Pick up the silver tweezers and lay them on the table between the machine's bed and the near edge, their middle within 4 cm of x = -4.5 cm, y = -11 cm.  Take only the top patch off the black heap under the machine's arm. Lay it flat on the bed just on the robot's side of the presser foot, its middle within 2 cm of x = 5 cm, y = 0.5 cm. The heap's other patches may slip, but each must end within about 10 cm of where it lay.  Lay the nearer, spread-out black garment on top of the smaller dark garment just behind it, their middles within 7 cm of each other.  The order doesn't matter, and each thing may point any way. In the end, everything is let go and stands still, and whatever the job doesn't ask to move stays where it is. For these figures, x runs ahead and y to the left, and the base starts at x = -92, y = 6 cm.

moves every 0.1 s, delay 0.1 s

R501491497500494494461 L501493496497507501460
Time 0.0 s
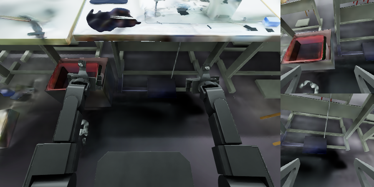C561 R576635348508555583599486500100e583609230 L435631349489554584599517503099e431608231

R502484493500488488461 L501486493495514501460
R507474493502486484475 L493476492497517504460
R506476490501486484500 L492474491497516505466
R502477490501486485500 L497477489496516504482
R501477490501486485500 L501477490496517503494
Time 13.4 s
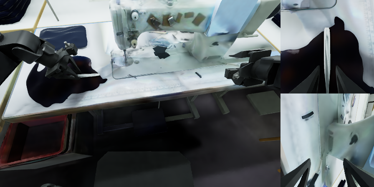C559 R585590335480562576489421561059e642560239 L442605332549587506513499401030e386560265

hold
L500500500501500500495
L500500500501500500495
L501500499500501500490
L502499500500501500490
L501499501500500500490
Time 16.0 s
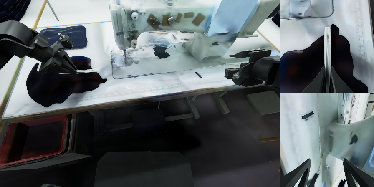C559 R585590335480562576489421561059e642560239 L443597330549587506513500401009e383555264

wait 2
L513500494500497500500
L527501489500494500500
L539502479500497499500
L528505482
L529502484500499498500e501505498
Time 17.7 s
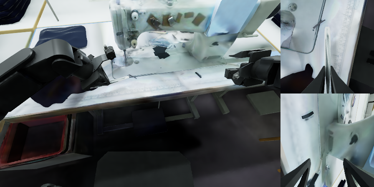C559 R585590335480562576489421561059e642560239 L474599319543588518540500408009e389564266

L539499496500500497500e520509521
L535499499500500497500e519503522
L533500504501498500500
L543502503500497499500
L538502498
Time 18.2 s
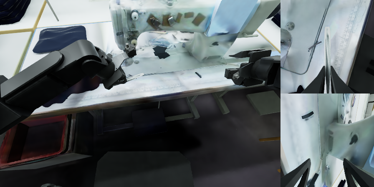C559 R585590335480562576489421561059e642560239 L492599321542588523547501412009e401570277

L533502502500499498500e523502521
L533503507500496500500e526499524
L541502505500498500500
L535503502
L525509503499499499500
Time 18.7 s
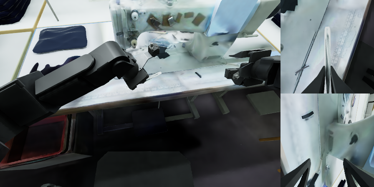C559 R585590335480562576489421561059e642560239 L509599322543587525550501413009e413573286

L519512507500497500500e516497513
L522513504498497500500e517496515
L519509502
L515507502
L511509503
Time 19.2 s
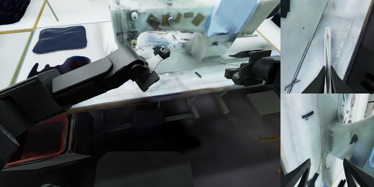C559 R585590335480562576489421561059e642560239 L515602323542587527552501415009e420573291

L508510503e506497506
L509511502e506496506
L507510502
L506510503
L507510502
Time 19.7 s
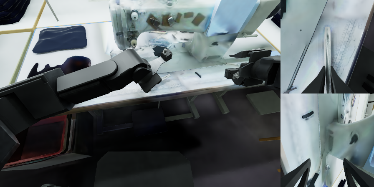C559 R585590335480562576489421561059e642560239 L517605324542587528553502415009e421572293

L508508500499500499521
L508506499499500499521
L506505498498500500514e506500503
L506505498e506500503
L506504499
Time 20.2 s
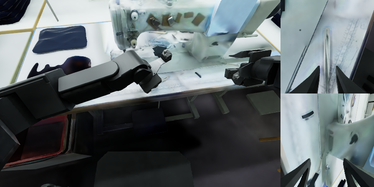C559 R585590335480562576489421561059e642560239 L517607324541587527553502415029e422572293

L506501502
L505501502
L503501501
hold
hold
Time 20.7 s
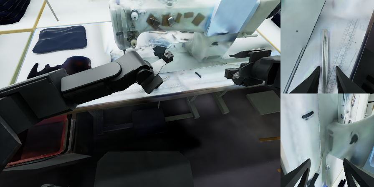C559 R585590335480562576489421561059e642560239 L519608324541587527553501415029e423572293

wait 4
L497485498
L495472497
L484469494503495498516
L473474488504491496516
L464484482503490497509e466493484
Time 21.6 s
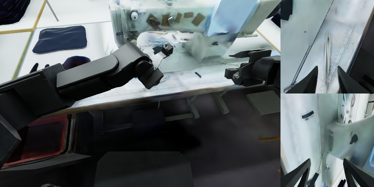C559 R585590335480562576489421561059e642560239 L516599324540587529558500419040e421570294

L460492482502489498500e465493481
L461493482503490498500
L467494482502491498500
L465499483501490498500
L463496488503489497500e470494476
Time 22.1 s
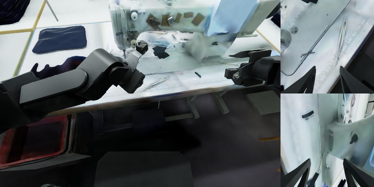C559 R585590335480562576489421561059e642560239 L499595320536584541574501433044e408568286

L463498489502490498500e471492477
L463499488501490499500
L464500487502488497500
L466499487502490498500
L464498488501490499500
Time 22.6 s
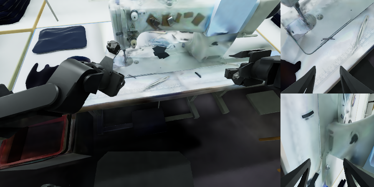C559 R585590335480562576489421561059e642560239 L483594318530580552587499450044e397566276

L462496490502488497500
L464497489502489498500
L464499488501489499500
L465497490502488498500
L465498490501489498500
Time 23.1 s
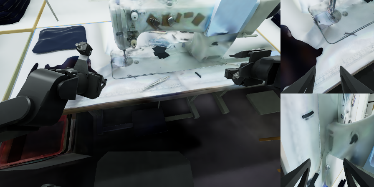C559 R585590335480562576489421561059e642560239 L466593317522576561595497470044e388564263

L465499489501490498500e482493465
L462498491502488498500e483493463
L464500490501489499500
L464498493501489500500
L463498494501489498500
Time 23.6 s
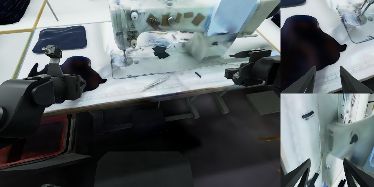C559 R585590335480562576489421561059e642560239 L449593316511573567599493491044e380561249

L464499494502489499500
L461500495502488500500
L462502496501489499500
L459501497501488501500
L456502499501487501500e495495471
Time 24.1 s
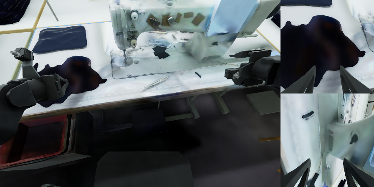C559 R585590335480562576489421561059e642560239 L433592315502570571599487510044e376557237

L457504500501487500500e498499470
L458507498500487499500
L461505500501488499500
L460504500501487499500
L464506499500488498500
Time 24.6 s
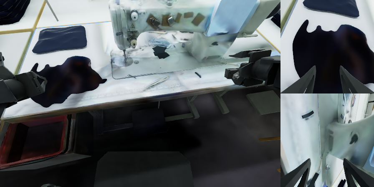C559 R585590335480562576489421561059e642560239 L414593316488568573594484530044e375556225

L477506498500493499500
L481505497500494500500
L482505497499494499500
L482505498499494499500
L484505498500495500500e503507492
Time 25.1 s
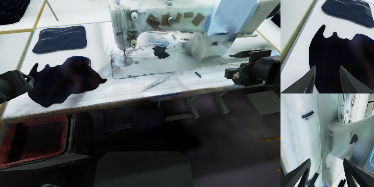C559 R585590335480562576489421561059e642560239 L403593317481567572589481541044e376557220

L488506497500496499500e503507492
L490506496499496499500
L490503497499497501500
L491503497499497500500
L490503497
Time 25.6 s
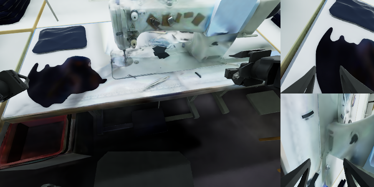C559 R585590335480562576489421561059e642560239 L398594317477566571586479546044e377559219

L491504497499497500500
L494505496
L499504497
L500502498
L499502498
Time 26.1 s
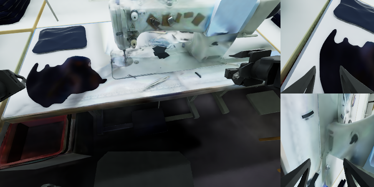C559 R585590335480562576489421561059e642560239 L396594317475567571585479549044e377559218

L499502498
L500503497
L500502498
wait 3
L499510505
L498518509
L496522509
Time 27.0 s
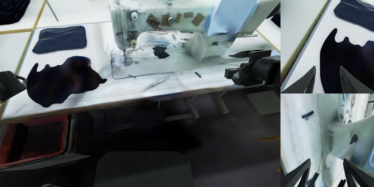C559 R585590335480562576489421561059e642560239 L396595317476566571585480549044e377559218

L495513509
L496508509
L498507507
L499506507501499500500
L498503506
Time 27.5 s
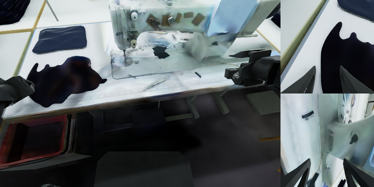C559 R585590335480562576489421561059e642560239 L395605319476568569584480550044e379564219

L499502506
L499503505
L499506504
L500507503
L500506502499499500478
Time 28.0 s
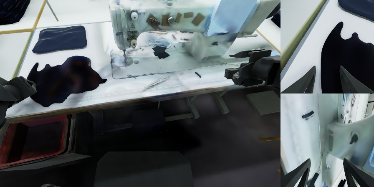C559 R585590335480562576489421561059e642560239 L394606320475566570584479550044e380565219

L500506501499499499478
L498506500499499500488
L499507499
L500507498
L500506499
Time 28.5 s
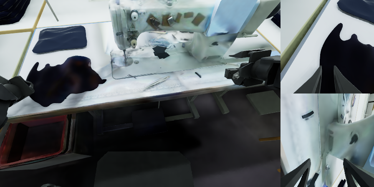C559 R585590335480562576489421561059e642560239 L394606321474565571584479550022e380566219

L500506499498500499478
L500506499499500499478
L501508497498500499489
L502507497498500499492
L502506497498500499492
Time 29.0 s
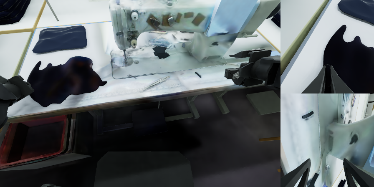C559 R585590335480562576489421561059e642560239 L393606322474565571584479550009e380566220

L502505497498500499492
L502505497
L502505498
L502505498
L502505498
L502505498
L502505498
L502505498
L502505498
L504486499
L507467501
L513448509501503501492
L516434518505506503492
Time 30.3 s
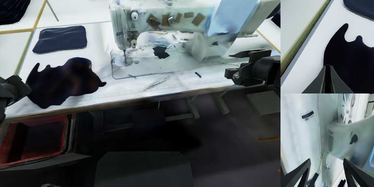C559 R585590335480562576489421561059e642560239 L393604319473571565581481555009e379564222

L522425528509509503492
L524427529509509503492
L525429529509508504492
L524428528509508504492
L522428527509508504492e498477534
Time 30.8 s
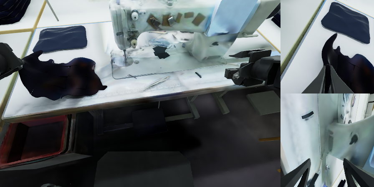C559 R585590335480562576489421561059e642560239 L403580330479569569586479547009e375554238

L520429525509508505492e500478533
L521433525509507503492
L519433526509506503492
L521436527509506502492
L518437530509505502492
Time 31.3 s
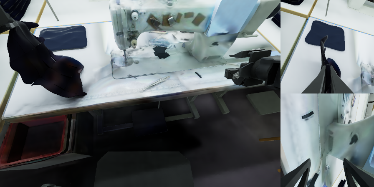C559 R585590335480562576489421561059e642560239 L414554342486565575592480534009e376543256

L518442534507504501492
L517444538507503501492
L514455538507501501492
L509464534506500501492e513479527
L508470531505500500492e512478523
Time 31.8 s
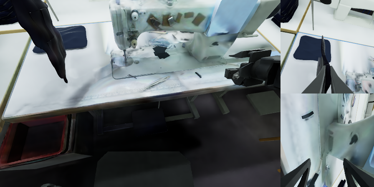C559 R585590335480562576489421561059e642560239 L425535359490560579594480526009e383536274

L503473519505500500492
L505475521505500500492
L507477527505500500492
L511475535505500500492
L505477522505500500492
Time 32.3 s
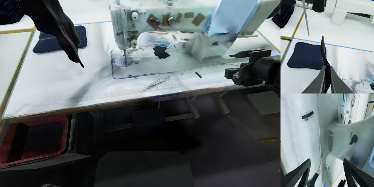C559 R585590335480562576489421561059e642560239 L429532372491560580595481525009e390531284

L502480522504499499492
L504479528504499499492e514487516
L509477537505499499492e521486522
L505477523505499500492
L503480522504499499492
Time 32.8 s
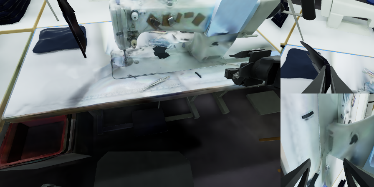C559 R585590335480562576489421561059e642560239 L434530386491559580595481525009e398529293

L504480528504499500492
L509477536504499499492
L507478523504500499492
L497481523504498499492
L492483529504498500492
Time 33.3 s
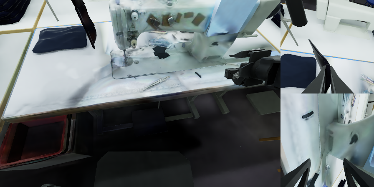C559 R585590335480562576489421561059e642560239 L438530399491559580595482525009e408527301

L491484534504497499492
L481486518504497498492
L467491503504496498492
L456493496504496498492e481509487
L463493495504496499492e483508489
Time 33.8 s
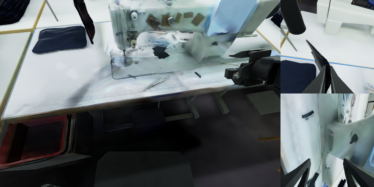C559 R585590335480562576489421561059e642560239 L433533409489559580595482526009e412527304

L464497493503496499492
L465497492503497500492
L453497490504496500492
L464493491504497499492
L469497491503497499492
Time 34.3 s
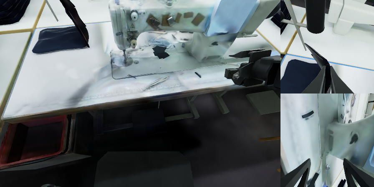C559 R585590335480562576489421561059e642560239 L418539406485560579593482531009e405531299

L472501491504499499492
L464508488503498500492
L470504489
L476504491
L477504492503501499492
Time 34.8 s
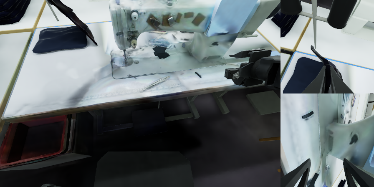C559 R585590335480562576489421561060e642560239 L406547403483560578592482534009e399536293

L467510488
L471506489e488510485
L475507490501498500492e490510487
L476508492502500499492
L471515490
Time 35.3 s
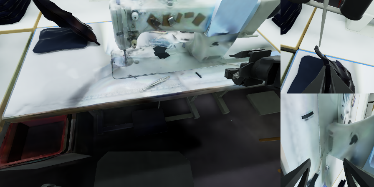C559 R585590335480562576489421561060e642560239 L399555400486561578593480532009e395541288

L469509489500497500492
L468508489500497500492
L472507492
L467515490502498499492
L469512489500497500492
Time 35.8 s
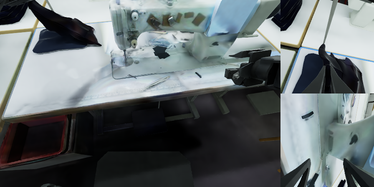C559 R585590335480562576489421561060e642560239 L392567397488562578593480530009e392544284

L471510491500497500492
L474510493
L469517491501498499492
L471513490
L472512491500497500492
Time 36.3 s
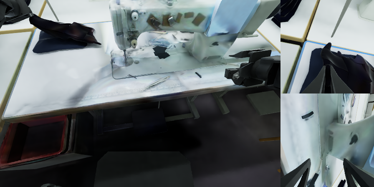C559 R585590335480562576489421561060e642560239 L384580394489565575593480531009e391548281

L474513493
L470520490e498509492
L473514491500497500492e498507493
L478508494500497500492
L484504498
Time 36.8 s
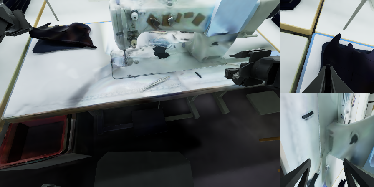C559 R585590335480562576489421561060e642560239 L376592391489566574593480532009e391551278

L486504499
L487504498
L489504498
L490501498
L490501499501499499492
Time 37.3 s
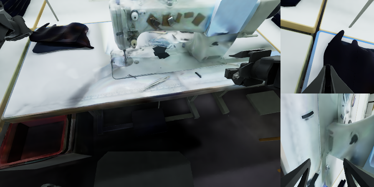C559 R585590335480562576489421561060e642560239 L373596390489566574593480532009e391552279

L491501499
L490500499
L491498500
L492496500
L493495500
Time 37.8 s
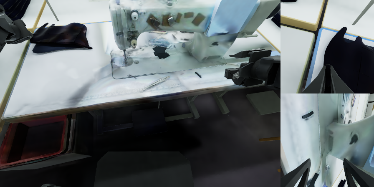C559 R585590335480562576489421561060e642560239 L371600389489567574593480532009e392553279

L494492500
L495492500
L495492501
L495492501
L495493500
L496494500
L499495501
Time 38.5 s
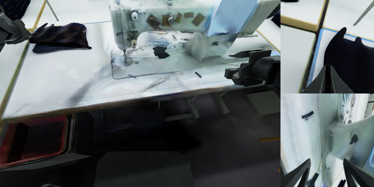C559 R585590335480562576489421561060e642560239 L370600390489566574592479532009e392553279

L499496501
L499496500
L498497500
L497498499
L497498499
L498498499
L497498499
L498499499
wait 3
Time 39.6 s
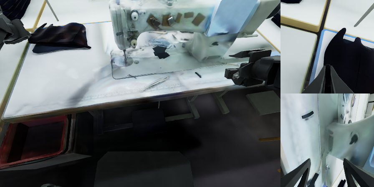C559 R585590335480562576489421561060e642560240 L369599389488566574592479533009e392553279

hold
R491500500501495494500 L500500500499500500532
R481501501501489488500 L500500500499500500532
R469498501501485487500 L501500501500500500525
R466497502501485488500 L502501501500500500506
R466499501501484488500 L499489496
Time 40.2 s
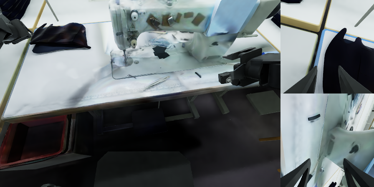C559 R580591335482565573467426558060e641560246 L369599389488566574592479533039e391552278

R468499501501484488500 L495476491
R469499500500486488500 L492464486
R471498500501487489500 L493466482
R475497500501489493500 L500477487
R480499499501490493500 L504478487
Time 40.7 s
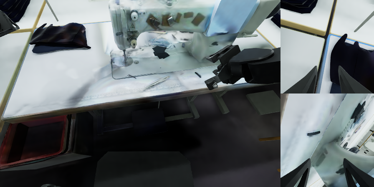C559 R569592336481570569439436548060e637559260 L364587383486566574592480535039e385549271

R480499501501490492500 L503476483
R476499499500489492500 L500471479
R472498500501487490500 L500480488
R470499500501486487500 L505493497
R467500502501484487500 L508505501
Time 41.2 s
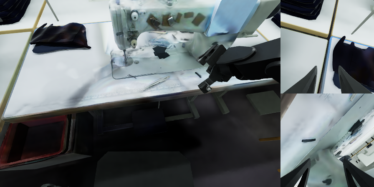C559 R561592337483573566422449536060e632554272 L361575375486565574592481535039e379545263

R467501503501484487500e480473541 L508506502
R472502505500485486500e478469541 L508506502
R473503509500485486500 L507506501
R473506513500487486500 L507505501
R474508514500487485500 L506504502
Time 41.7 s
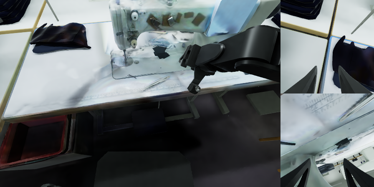C559 R546593339483577562406469512060e621542291 L362576375486566574592481534039e379545263

R473507519501487485500 L505501502
R475507522501487484500 L504501502
R475508524501487484500e452460533 L503501501
R478507523501489485500e453463527
R489504517501494489500
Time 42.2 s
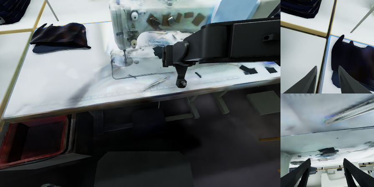C559 R532597347488581558401494487060e603527307 L363576376487566574592480534039e380546263

R496505518503498496500
R500508518503500499500
R503508519503502499500
R499506515
R497505512502501500500
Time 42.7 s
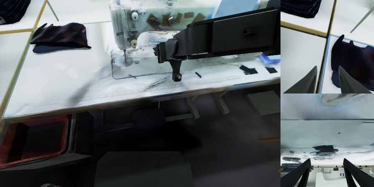C559 R530598355490579561401500483060e595523311 L363576376487566574592480534039e380546263

R499506510
R499507508501500500500
R498506508
R499507507501500499500
R499506507
